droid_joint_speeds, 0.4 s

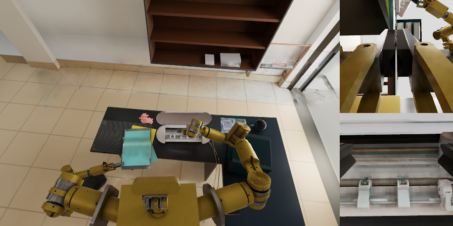R joints -27 71 29 -90 30 100 71, 550 -193 77, 54 -2 -84, -5 -100 0, 89. L joints 90 63 -94 -52 -125 83 33, 302 309 15, 25 -97 -1, 0 -1 100, 2. Camera -137 -40 1335, 56 -1 -83, -2 -100 0

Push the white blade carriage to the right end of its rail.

[-0.02, -0.11, -0.01, -0.12, 0.03, -0.02, 0.01, 0.00, -0.05, 0.02, 0.00, 0.11, 0.02, 0.04, 0.07, 0.80]
